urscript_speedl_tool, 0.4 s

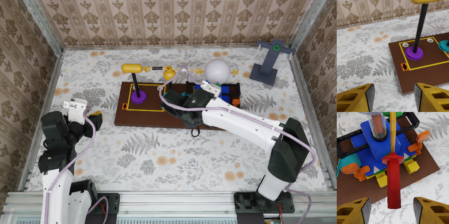R 108 770 448, 33 75 58, 87 -1 -49, 43. L -286 758 437, 24 42 87, 96 0 -27, 40. Camera 959, -2 87 50, 100 3 0

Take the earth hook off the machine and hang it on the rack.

speedl(in_tool([0.011, -0.009, 0.047, 0.10, 0.01, 0.00]), a=5) # right
rq_move(135) # right
speedl(in_tool([0.000, 0.000, 0.000, 0.00, 0.00, 0.00]), a=5) # left
rq_move(144) # left
